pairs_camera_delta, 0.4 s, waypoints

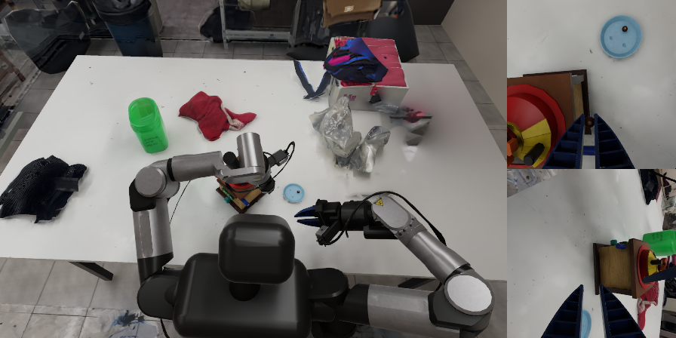R 157 165 963, -78 15 61, -44 -82 -36, 18. L 36 53 1021, 17 29 94, 67 67 -33, 10. Camera 1051, 0 -55 -83

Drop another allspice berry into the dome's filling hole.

R: position x=+0 y=+0 z=+0 rotation rx=+0.5 ry=+0.0 rz=+0.1 grip=-1 | L: position x=-58 y=-16 z=-38 rotation rx=+1.3 ry=+3.3 rz=+1.6 grip=-10
